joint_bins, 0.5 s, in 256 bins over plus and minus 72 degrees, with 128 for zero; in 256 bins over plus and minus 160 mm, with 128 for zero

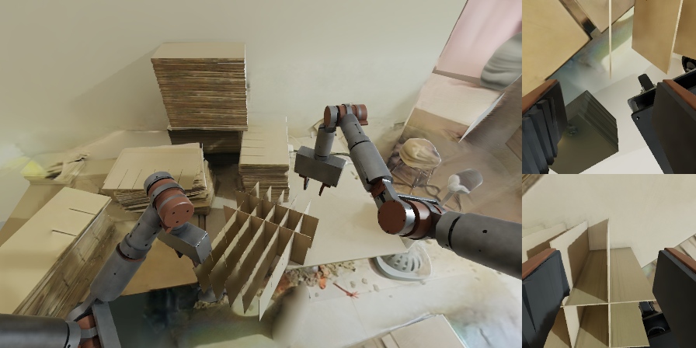R joints -36 100 109 -45 -20 95 34, 730 -183 263, 1 0 -100, -48 -88 0, 47. L joints -106 -105 128 -112 1 132 -24, 478 192 262, 0 0 -100, -48 -88 0, 47. Torso joints 346. Base. Camera 155 -1 897, 71 0 -70, 0 -100 0

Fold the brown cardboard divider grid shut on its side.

129 127 129 137 128 121 129 131 127 133 132 132 120 121 120 131 128 128 128 128
